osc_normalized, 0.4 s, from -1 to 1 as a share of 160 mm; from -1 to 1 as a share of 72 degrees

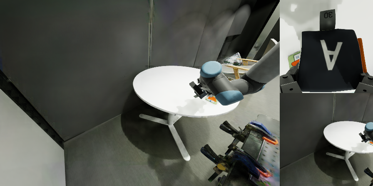R 470 -187 119, 14 -66 -74, 90 -23 37, 64. Camera 289 487 489, 68 -47 -56, -59 -80 -4

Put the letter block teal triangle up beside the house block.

[-0.216, -0.004, -0.262, -0.121, 0.242, 0.116, -0.28]
